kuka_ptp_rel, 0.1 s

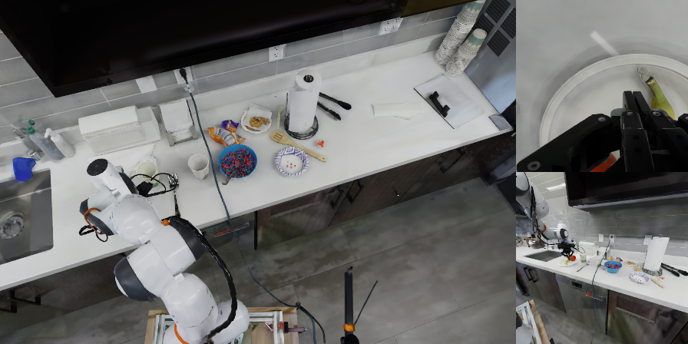R joints 22 14 16 -118 -6 133 -19, 463 357 87, 0 0 -100, -87 50 0, 4. Camera -52 -147 1360, 47 -1 -88, -1 -100 0

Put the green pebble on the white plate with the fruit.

PTP_REL {A1 0.09, A2 1.01, A3 -0.05, A4 0.25, A5 -0.42, A6 0.90, A7 -0.26}
GRIP(0.0)
